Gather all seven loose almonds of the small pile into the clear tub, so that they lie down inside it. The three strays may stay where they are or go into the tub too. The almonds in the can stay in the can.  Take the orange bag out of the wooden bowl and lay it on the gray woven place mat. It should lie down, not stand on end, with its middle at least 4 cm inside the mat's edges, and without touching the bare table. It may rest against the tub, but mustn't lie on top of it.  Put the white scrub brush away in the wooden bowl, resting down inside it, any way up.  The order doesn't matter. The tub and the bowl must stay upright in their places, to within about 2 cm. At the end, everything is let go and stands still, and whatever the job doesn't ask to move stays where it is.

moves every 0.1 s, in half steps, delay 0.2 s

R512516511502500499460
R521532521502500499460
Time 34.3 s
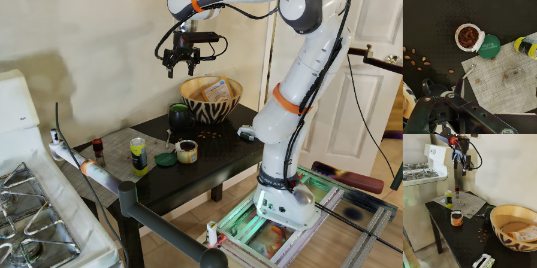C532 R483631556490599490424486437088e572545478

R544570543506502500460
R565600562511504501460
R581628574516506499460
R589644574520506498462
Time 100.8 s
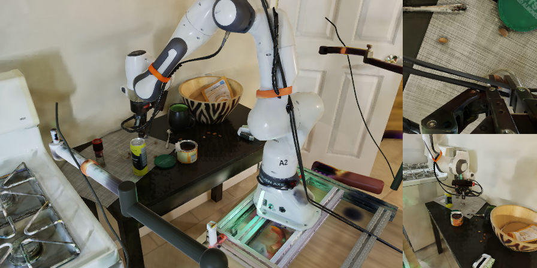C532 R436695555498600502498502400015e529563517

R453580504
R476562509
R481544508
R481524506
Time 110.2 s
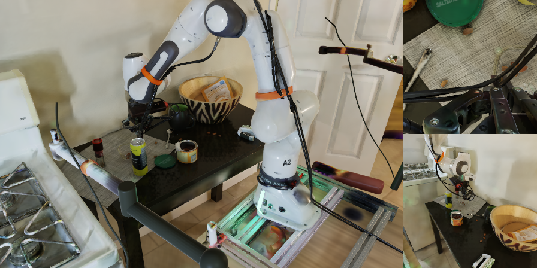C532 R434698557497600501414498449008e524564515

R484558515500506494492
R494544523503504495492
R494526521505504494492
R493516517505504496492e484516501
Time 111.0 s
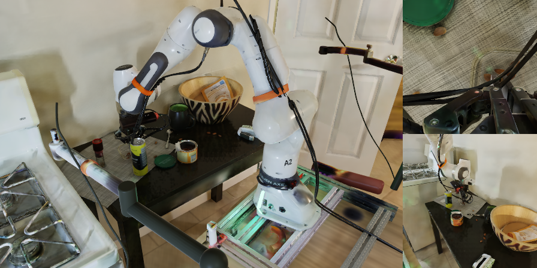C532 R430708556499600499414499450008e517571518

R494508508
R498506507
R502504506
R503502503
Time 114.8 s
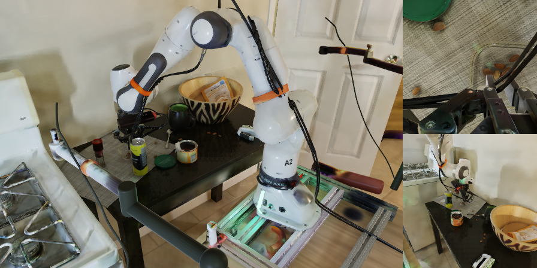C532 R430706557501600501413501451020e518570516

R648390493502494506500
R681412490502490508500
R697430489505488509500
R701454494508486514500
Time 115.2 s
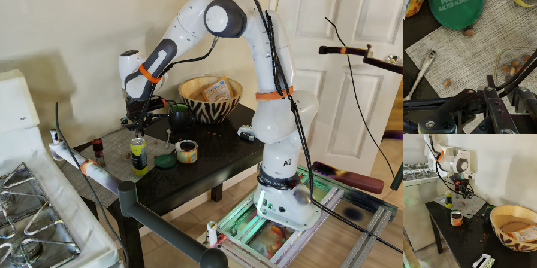C532 R446691559502600502413503450020e530559509

R699470496511484516500
R697486510513484517500
R694496521513484517500
R687508538513484517500
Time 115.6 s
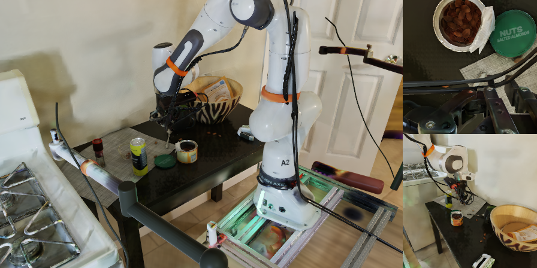C532 R475686559499600506417502444020e547548498

R679520553513486515500
R663536576512488513500
R650550595512490511500
R622568620509494510500
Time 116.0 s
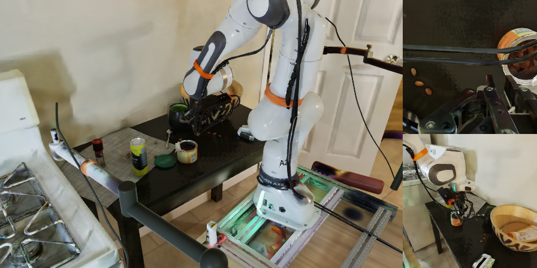C532 R504690564493599510421500439020e556546492

R601586643508496506500
R566594651507496502500
R539600657506498498500
R511592634
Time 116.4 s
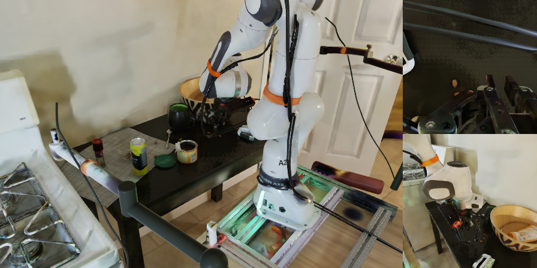C532 R522698577488599511422498437020e555548501

R495584608
R486568577
R486554557
R491540547506498500500
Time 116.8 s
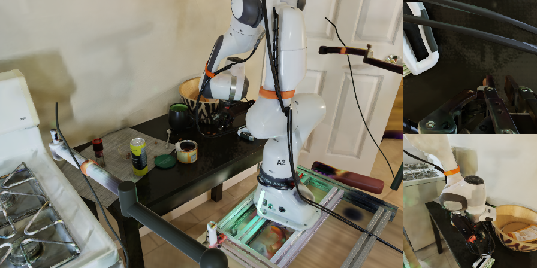C532 R524709590490599511422499437020e549554516

R496532541507500502500
R498526540507500502500
R499524538507500502500
R501520537506500500500
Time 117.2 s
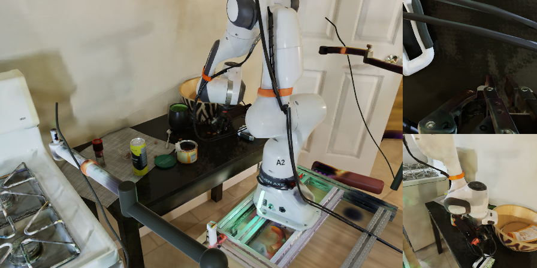C532 R523713591490599510423498437020e547558522

R500516535506500500500
R500512534506500500500
R500510534509500502500
R502508533509500502500
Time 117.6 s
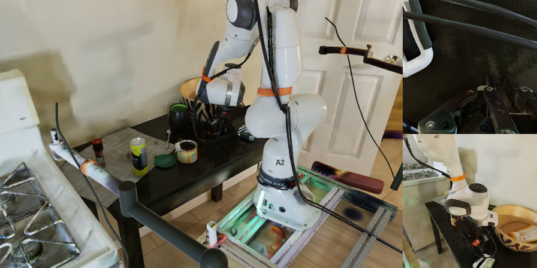C532 R523714592490599510423498436020e547559523

R502508533506502500500
R502510527
R502508520
R502506512
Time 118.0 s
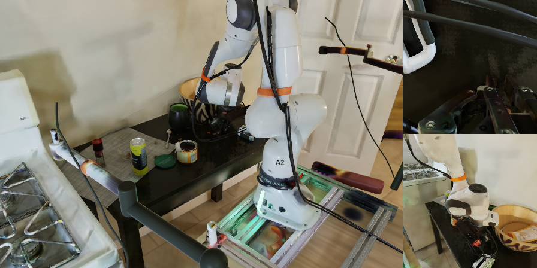C532 R523715594489599512423499437020e547559525

R502502506
hold
hold
R501498496
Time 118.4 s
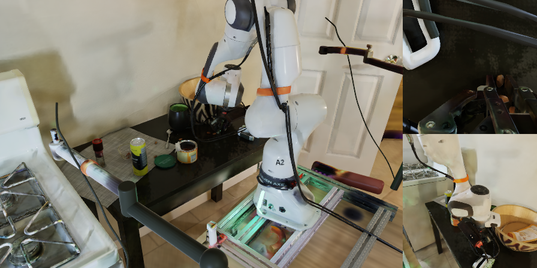C532 R523716596489599513422500437020e546561526

R498498494
R498498494
R499498496
R501498496
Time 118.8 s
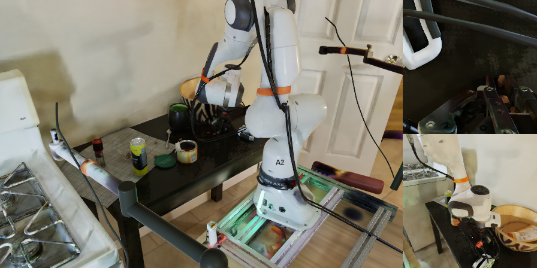C532 R523716596489599513422500437020e546561526

R501498496
R501498496
R501498496
R501498496
R501498496
R501498496
R501498496
R501498496
R501498496500500500481
R501498496500500500481
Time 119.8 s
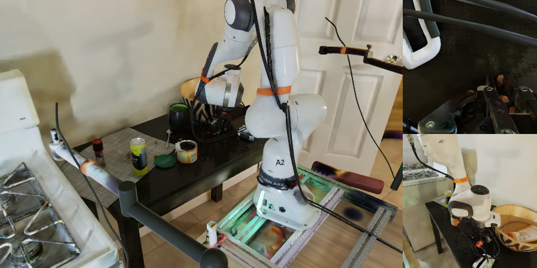C532 R523716596490599513423500437020e546561526

R501498496500500500484
R499498498501500502493
R500498500501500502493
R498498501501500502493
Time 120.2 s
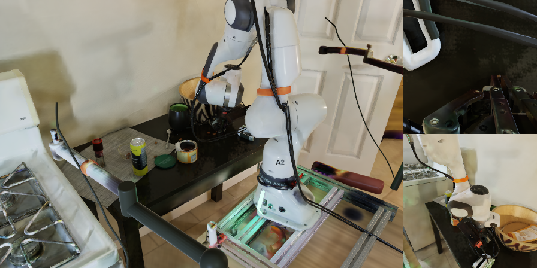C532 R523716596490599513423500437008e546560526

hold
R501498504
R501498504
R501498504
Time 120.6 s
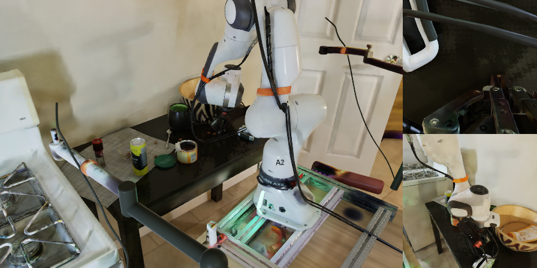C532 R523716595489599513422500437008e546560526

R502480499
R501462496
R476434468
R452412439
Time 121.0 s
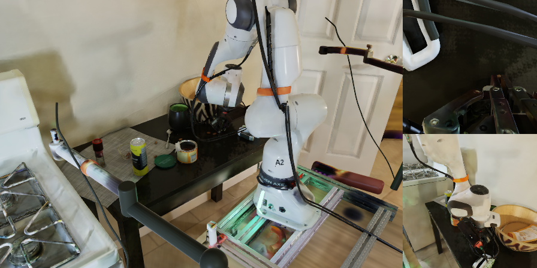C532 R523714596489598514422500437008e547559523

R411404412
R381402396495500497493
R361412393492500494493
R357426399489502493493
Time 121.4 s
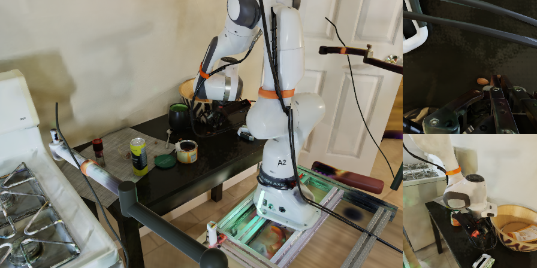C532 R513702589488598515423500436008e547553513

R356440410489504491493
R357452422488504489493
R351464436488504487493
R342474445489504484493
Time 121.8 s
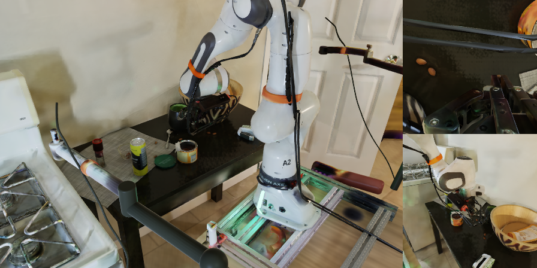C532 R490692573489599510424498435008e547549501

R335488451489504484493
R329502458490504482493
R326522463490504482493
R323538466492504481493
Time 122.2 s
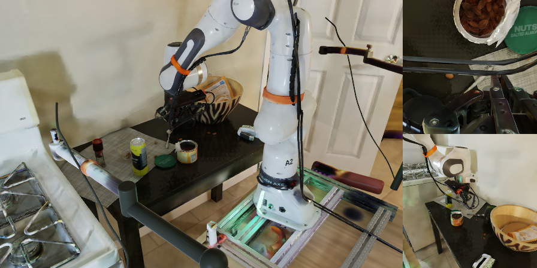C532 R466685561492600504424497435008e542550499

R326564471495504485493
R329582474498504486493
R359604484498504488493
R389618494500502487493
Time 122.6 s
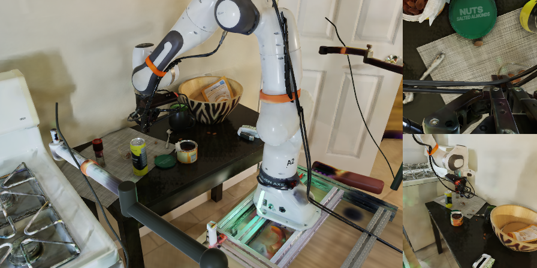C532 R441688553495600500424496436008e529557503

R431610506502502487493e399586526
R461596516503502489493e422572519
R477572521506504492493
R484554522507504494493
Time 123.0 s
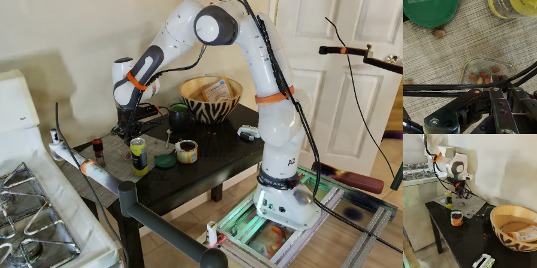C532 R429702549498600497424497435008e517566507

R487534519507504496493
R488524514505504496493
R487518512505504496493
R489518512505504496493
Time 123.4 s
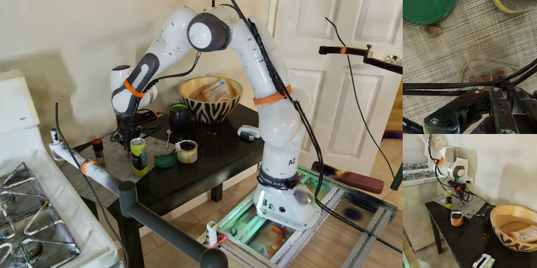C532 R428707550499600498424497436008e513569509

R491518511505504496493
R491520511505504496493
R492518509505502496493
R494514508
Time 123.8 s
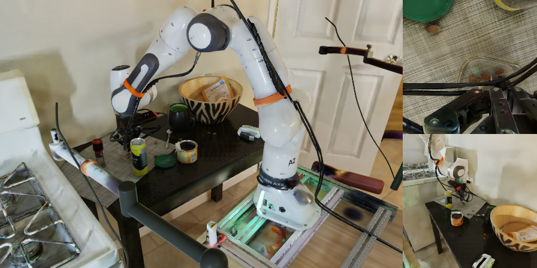C532 R428707551499600498423498436008e512570508

R496508507
R500502506
R502498506
R503496503
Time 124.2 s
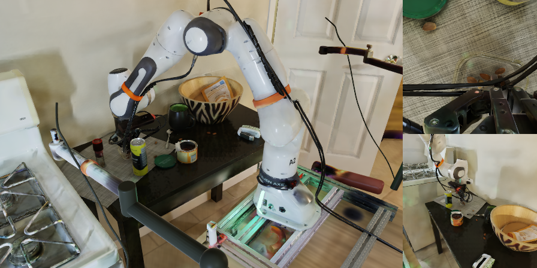C532 R427709551500600500422500437008e510572508

R504496499
R503496497
R503496497
R503496497
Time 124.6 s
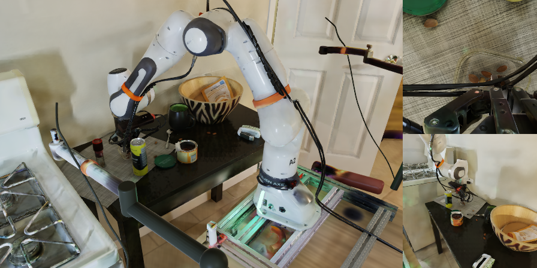C532 R427709552500600500423500437008e510572508

R503496497
R503496497
R503496497
R503496497
R503496497
R503496497
R503498497
R505500496
R505500496
R505500496
R506500498
hold
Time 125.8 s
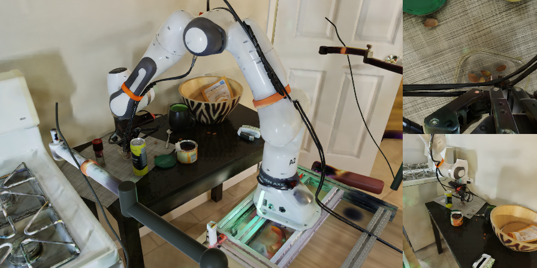C532 R427709552500600500423500437008e510572508

hold
hold
hold
hold
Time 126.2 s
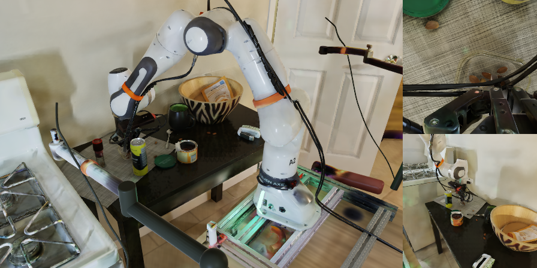C532 R427709552500600500423500437008e511572508

hold
R498500501500500500514
R498500501500500500508
R498500501500500500508
hold
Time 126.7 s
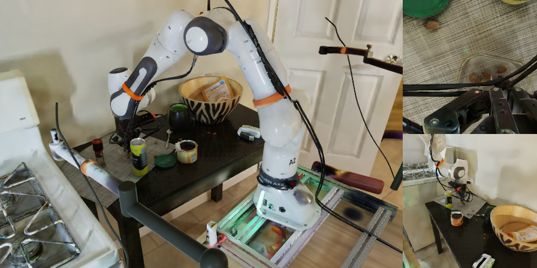C532 R427709552500600500423500437017e511572508

hold
hold
hold
hold
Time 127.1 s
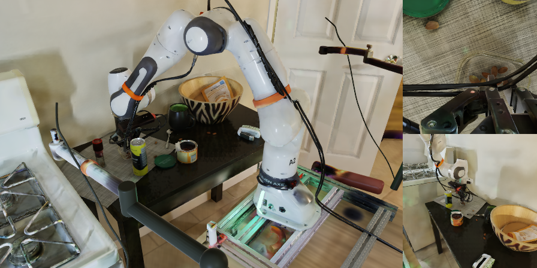C532 R427709552500600500423500437016e511571508

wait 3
R498484501
R498468501
R529448512
R561434521
R613442541505502503508
R655456556512504507508
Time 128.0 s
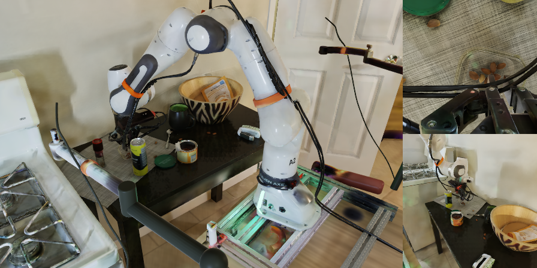C532 R428704553499600500422500437016e514568508

R680476565521506515506
R688490563529508520500
R689500558532510524500
R686502555535512525500
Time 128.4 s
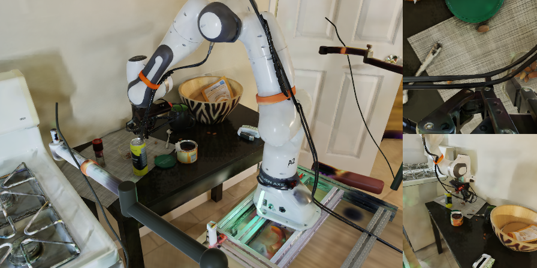C532 R449699565495599509419501441024e524560507

R679504559535514525500
R671506561533514526500
R661510564526512524500
R653516571520508519500
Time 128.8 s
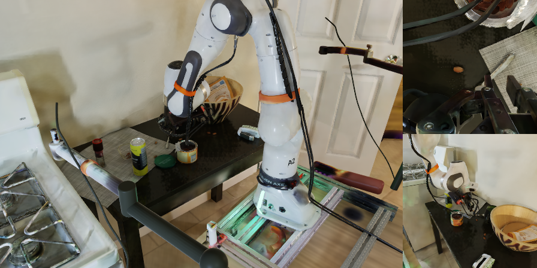C532 R476701577486595527416503446024e533556507

R644524584514506512500
R641530602511502507500
R616536601507498504500
R590540598505496503500
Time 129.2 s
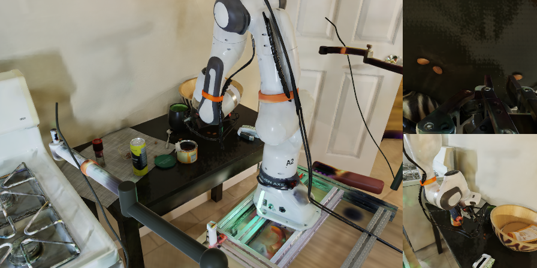C532 R500704587481592535413500451024e538556514

R545542580503496503500
R509546564503496503500
R486544544503496503500
R476542532503496503500
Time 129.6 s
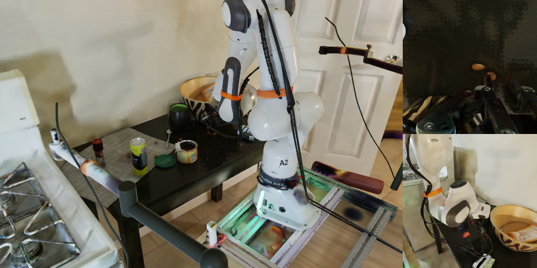C532 R513708597481592535413501451024e543560524

R478534525
R483528526
R487522525
R489518524
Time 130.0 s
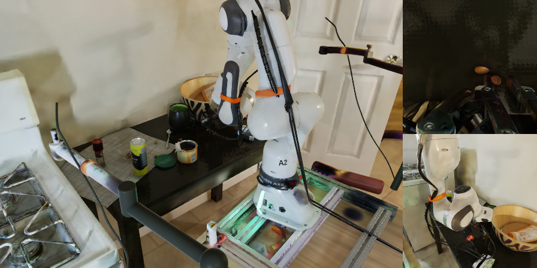C532 R511713599480592535414501449024e542564529

R490514522
R491510519
R491508517
R491506517
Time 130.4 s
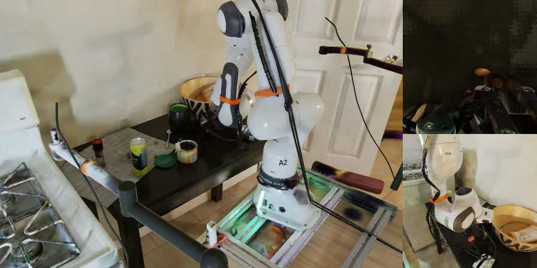C532 R511714600480592535414501449024e541566531

R494506514
R497506511
R498504507
hold
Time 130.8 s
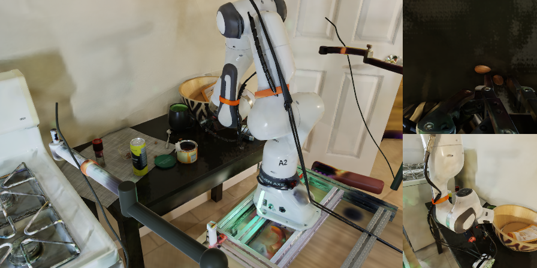C532 R510715602479591536414500449024e540567532

hold
hold
R504498499
R506498498
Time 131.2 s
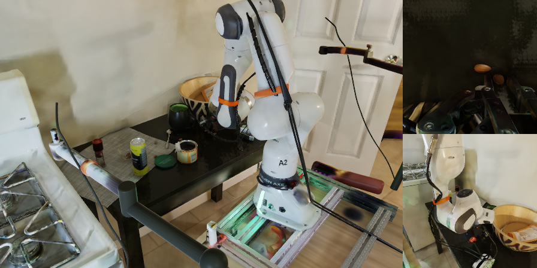C532 R509715602479591536414500450024e539568532

R504498499
R503498497
hold
hold
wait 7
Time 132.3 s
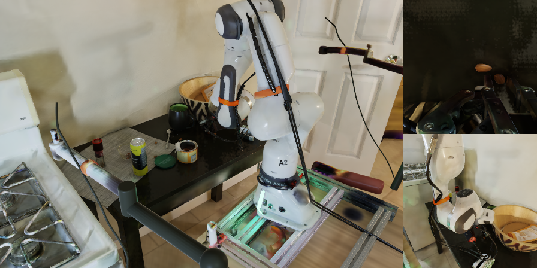C532 R510715602479591536414500450024e539568532

hold
hold
hold
R502498499500500500476
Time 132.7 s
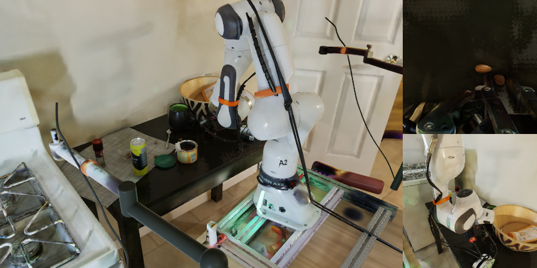C532 R510715602479591536414500450024e539568532

R500498500500500500476
R500498500500500500479
R500498500500500500488
R501498502500500500488
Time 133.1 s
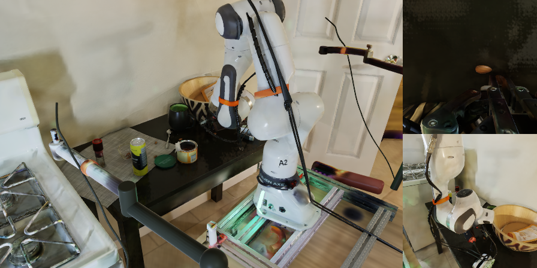C532 R510715602479591536414500449013e540567531

R501498502500500500488
R501500502
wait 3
R500484494
R500466487
R484446453
R466432416
R432430385494500495490
R405430366489500493490
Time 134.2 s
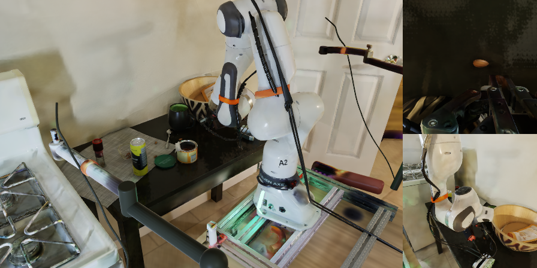C532 R508710599478590537414500449012e540563526

R380438365482500489490
R368442375477502486490
R363452393473504485490
R358458409468506484490
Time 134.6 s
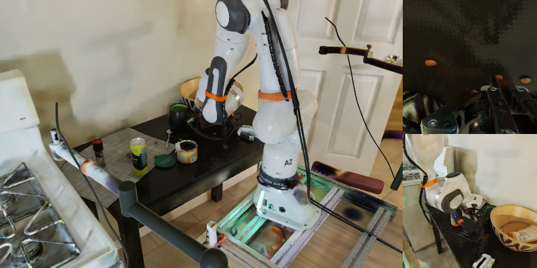C532 R492702580483594530415501448012e539555511

R347468427468506483490
R338478440467504481490
R329492453470502482490
R323506459471502481490
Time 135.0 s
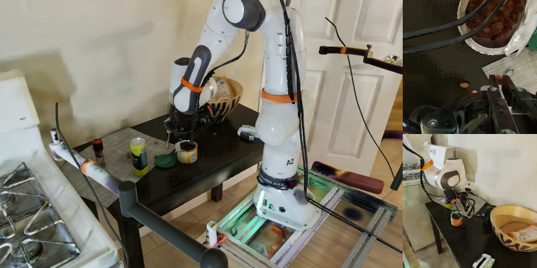C532 R471695564491599514414500449012e538552503

R314528464477504486490
R309546468482504489490
R332570477489506493490
R357586484494506493490
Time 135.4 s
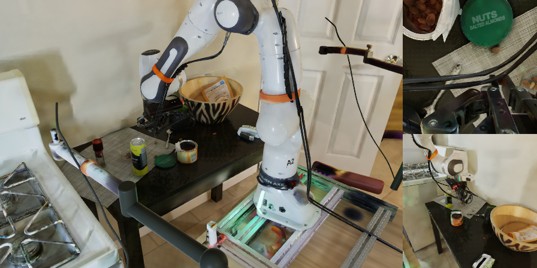C532 R448693555498600503415500447012e529557504

R403590498496508495490
R440584508497508497490
R464568513499508498490
R475550514500508500490
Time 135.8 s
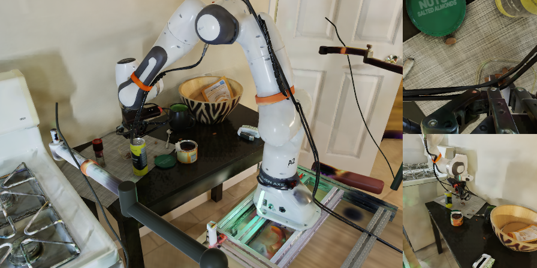C532 R433702552500600500415500447012e518565507

R477534513501508502490
R477522513501508502490
R477518513501508502490
R477516513501506502490
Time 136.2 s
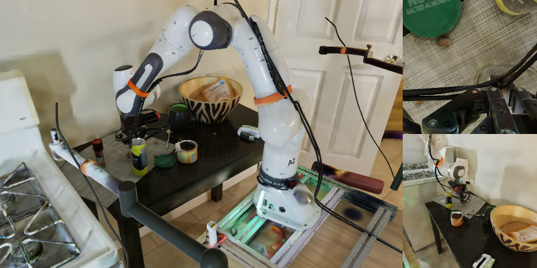C532 R433707552501600499415501447012e514568509

R479516513501506502490
R481518512501506502490
R484518509501506502490
R488514508
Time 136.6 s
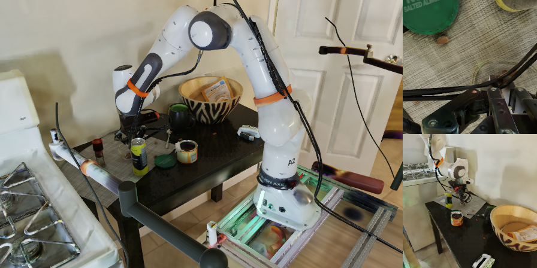C532 R432707553501600499415500448012e514569509

R491508505
R494502502
hold
R501494498
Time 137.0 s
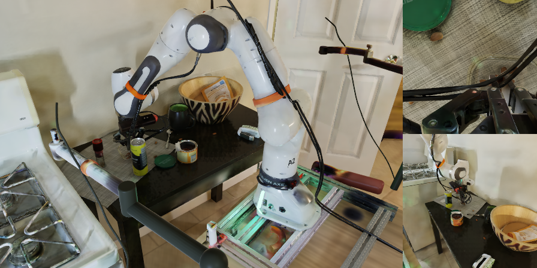C532 R430710554501600500414500449012e512571510

R503494497
R503496497
R503496497
R503496497
R503496497
R505496496
R505496496
R505496496
R505496496
R505498496
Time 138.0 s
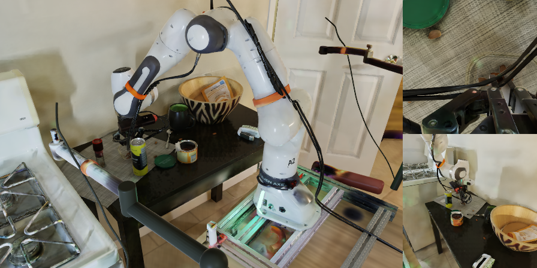C532 R429709554500600500414500450012e512571510

R505500496
R505500496
hold
hold
